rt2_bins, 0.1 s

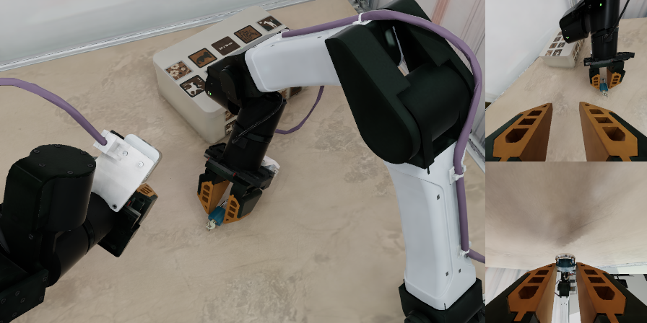R 274 -106 37, -33 50 -80, -82 -58 -3, 22. L 274 8 170, 69 -50 -53, -71 -62 -33, 34. Camera -120 -12 697, 57 -19 -80, -33 -94 -1

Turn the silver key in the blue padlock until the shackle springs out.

0 128 128 127 128 128 128 222 128 128 128 128 128 128 161
